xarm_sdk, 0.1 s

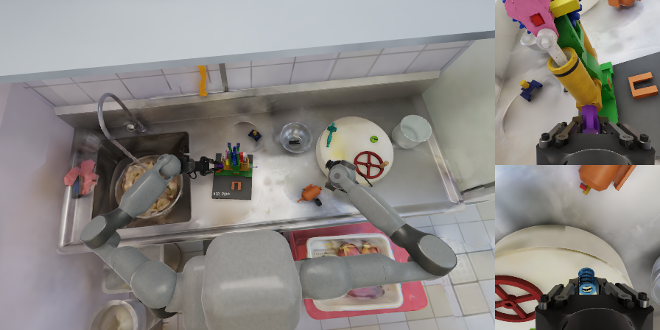R 450 -486 122, 43 -28 -86, 55 83 1, 25. L 513 67 86, 17 -73 -66, -91 13 -38, 22. Camera 75 -44 1285, 34 -2 -94, -10 -100 -2
right.set_servo_cartesian([450.4, -485.8, 122.2, 179.6, 30.9, 146.2])
right.set_gripper_position(237)
left.set_servo_cartesian([512.9, 66.6, 86.1, -149.8, -40.3, -118.5])
left.set_gripper_position(208)

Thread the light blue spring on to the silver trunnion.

right.set_servo_cartesian([453.0, -485.1, 142.4, 178.9, 31.4, 145.8])
right.set_gripper_position(0)
left.set_servo_cartesian([512.7, 66.7, 86.1, -149.8, -40.3, -118.5])
left.set_gripper_position(0)
